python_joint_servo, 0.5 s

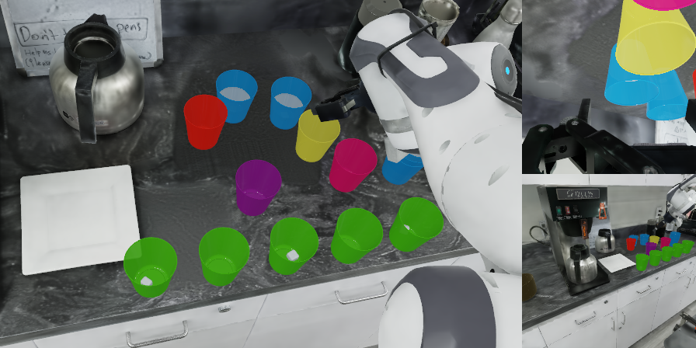R joints -28 30 7 -97 48 145 -87, 737 -220 139, 56 29 -78, -46 89 0, 88. Camera 178 164 854, 49 -26 -83, -24 -96 15
arm.servo_j([-0.490, 0.526, 0.127, -1.691, 0.836, 2.525, -1.522])
arm.gripper.move(0.088)

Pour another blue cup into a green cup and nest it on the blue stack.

arm.servo_j([-0.431, 0.630, 0.120, -1.582, 0.797, 2.555, -1.444])
